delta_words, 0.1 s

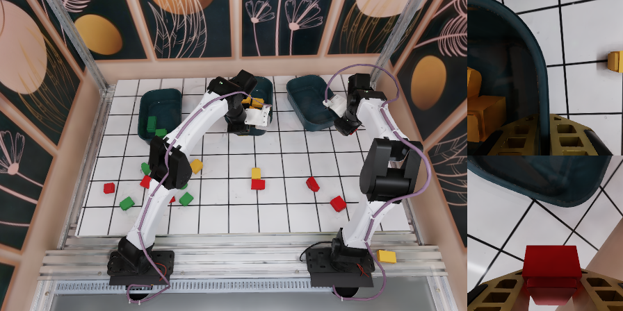R 376 837 595, 19 92 33, 73 -36 58, 31. L 19 824 573, 26 96 12, -10 15 -98, 4. Camera 956, -2 87 50, 100 2 0

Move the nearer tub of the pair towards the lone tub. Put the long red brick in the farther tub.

R left 43 up 26 away 88 tipaway 15 cw 15 tipleft 16 close 31 L left 6 down 7 away 28 tipaway 6 ccw 8 tipright 4 close 4
